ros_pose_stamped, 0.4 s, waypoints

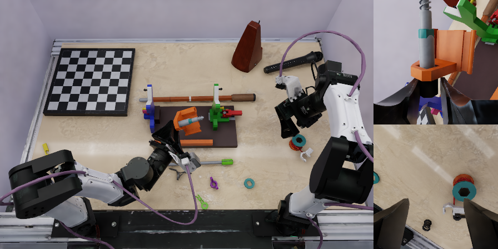R 269 -332 129, 19 34 -92, 61 -78 -16, 73. L 249 32 173, 82 -56 8, -25 -49 -84, 25. Camera -165 -13 957, 48 1 -88, 0 -100 -1
right_pose: {position: {x: 0.2686, y: -0.3324, z: 0.1292}, orientation: {x: -0.931, y: -0.307, z: -0.145, w: 0.134}}
right_gripper: {position: 0.0732}
left_pose: {position: {x: 0.2490, y: 0.0316, z: 0.1727}, orientation: {x: -0.474, y: 0.486, z: -0.720, w: 0.144}}
left_gripper: {position: 0.0249}

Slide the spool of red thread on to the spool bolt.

right_pose: {position: {x: 0.2622, y: -0.3746, z: 0.1108}, orientation: {x: -0.933, y: -0.326, z: -0.127, w: 0.080}}
right_gripper: {position: 0.0739}
left_pose: {position: {x: 0.2490, y: 0.0317, z: 0.1727}, orientation: {x: -0.474, y: 0.486, z: -0.720, w: 0.144}}
left_gripper: {position: 0.0130}
